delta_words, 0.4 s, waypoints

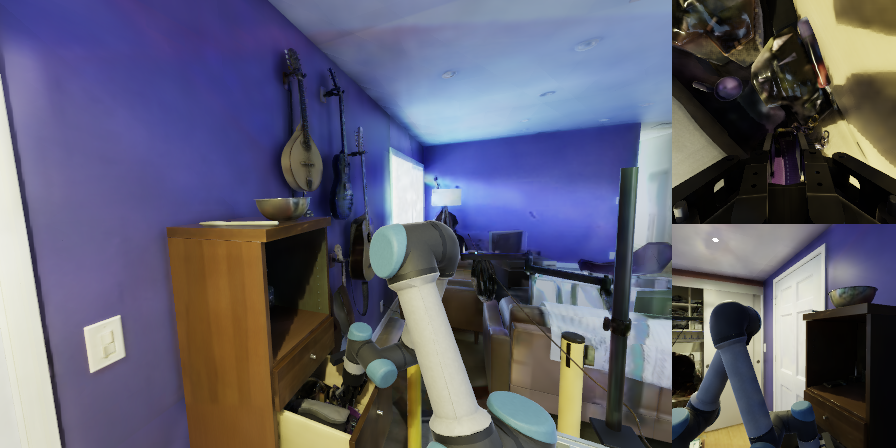R 9 716 866, -17 98 14, 80 5 60, 19. Camera 677, 0 10 99, 100 5 0

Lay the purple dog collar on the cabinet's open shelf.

R right 2 up 21 near 1 tipaway 0 close 19
